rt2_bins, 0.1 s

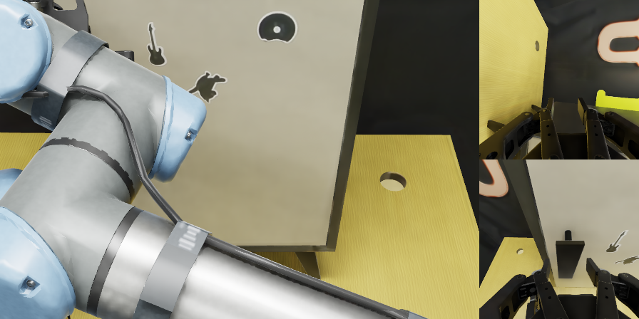R 502 232 535, 76 4 -65, 5 -100 0, 58. L 487 353 215, 94 28 -20, 18 9 98, 40. Camera -110 38 1013, 70 1 -72, 2 -100 0

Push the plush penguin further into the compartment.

0 119 128 136 128 128 128 86 128 128 128 128 128 128 139
